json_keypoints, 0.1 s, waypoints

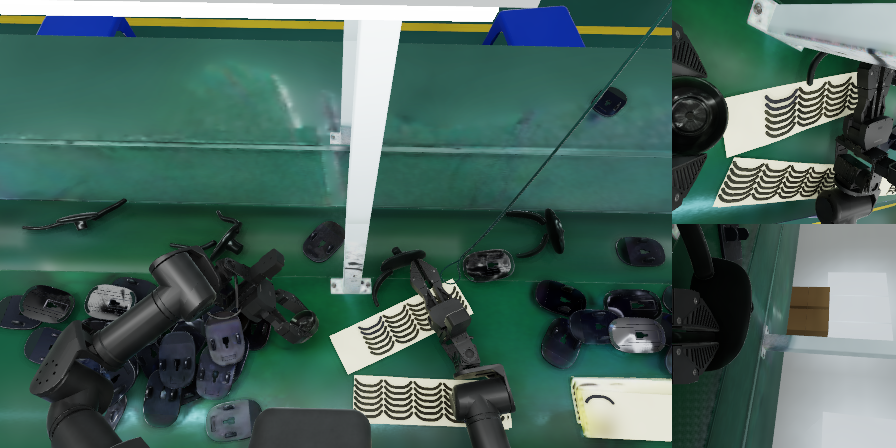R 530 -245 60, 91 40 -10, 41 -91 5, 12. L 365 30 93, -19 -68 -71, -89 -18 41, 70. Camera 57 -32 1223, 45 0 -89, 2 -100 1
{"right": {"points": [420.6, -293.3, 72.5, 523.1, -230.4, 59.3, 536.1, -259.3, 61.0]}, "left": {"points": [387.4, 111.4, 178.7, 325.0, 21.8, 111.6, 405.2, 38.2, 75.1]}}

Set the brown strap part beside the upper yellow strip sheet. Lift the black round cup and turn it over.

{"right": {"points": [335.0, -247.7, 103.4, 428.9, -180.6, 69.2, 439.5, -197.5, 70.9]}, "left": {"points": [382.9, 155.0, 171.7, 341.0, 46.8, 132.7, 376.5, 55.4, 100.9]}}
